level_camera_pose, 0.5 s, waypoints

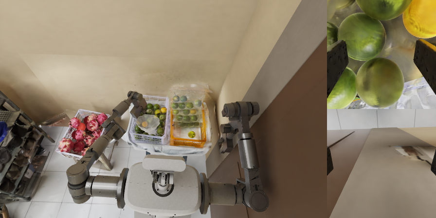R 467 1307 562, 1 100 4, 9 -4 100, 94. L -168 1367 873, 23 97 1, -47 12 -87, 62. Camera 1447, 1 82 57, 100 -1 0
R617827391501600504509496600094 L458842468523597501453512413062

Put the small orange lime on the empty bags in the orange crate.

L457844459524597493471500404060
